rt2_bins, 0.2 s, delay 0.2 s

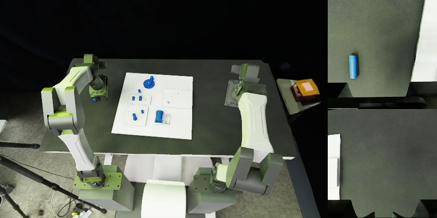R 290 -306 168, 55 -10 -83, -18 -98 0, 29. L 379 287 62, 32 3 -95, 11 -99 0, 28. Camera -172 -42 878, 52 3 -85, 3 -100 -1

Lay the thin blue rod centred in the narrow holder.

0 128 128 128 128 128 128 156 132 139 126 129 126 129 161
